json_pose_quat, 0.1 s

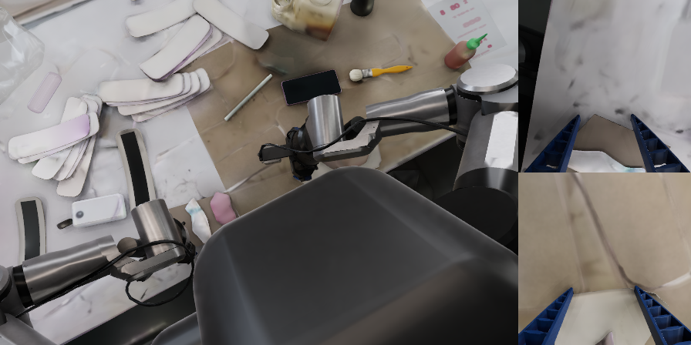R 257 -180 13, 5 15 -99, 96 -29 0, 79. L 201 197 13, -5 15 -99, 93 36 0, 63. Camera 138 -11 905, 15 -8 -99, -46 -89 0
{"right": {"position": [0.257, -0.180, 0.013], "rotation": [0.048, -0.801, -0.593, -0.064], "gripper": 0.079}, "left": {"position": [0.201, 0.197, 0.013], "rotation": [0.065, -0.564, -0.822, -0.047], "gripper": 0.063}}

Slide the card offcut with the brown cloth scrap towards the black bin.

{"right": {"position": [0.243, -0.217, 0.012], "rotation": [0.045, -0.802, -0.593, -0.059]}, "left": {"gripper": 0.064}}
